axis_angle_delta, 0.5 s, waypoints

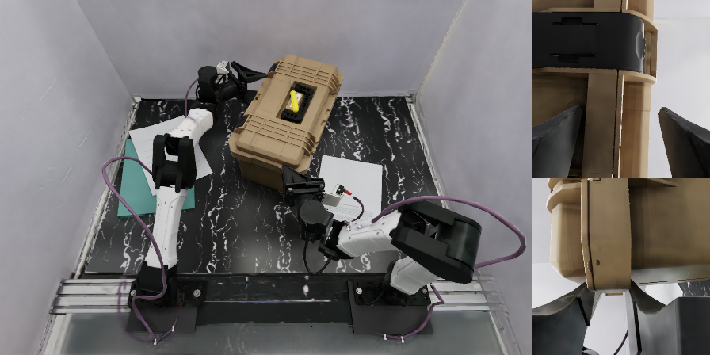R 289 -28 172, 99 9 -4, -4 0 -100, 29. L 629 44 186, 56 -83 -5, 3 -4 100, 72. Camera -121 24 846, 51 1 -86, -1 -100 -2

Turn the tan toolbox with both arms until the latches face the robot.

right position: 0.8 -0.4 -0.1; rotation: -0.57 0.29 -0.77 1.8; gripper: 0.0
left position: 0.3 -0.6 -1.9; rotation: -0.17 0.99 0.03 1.9; gripper: 1.7
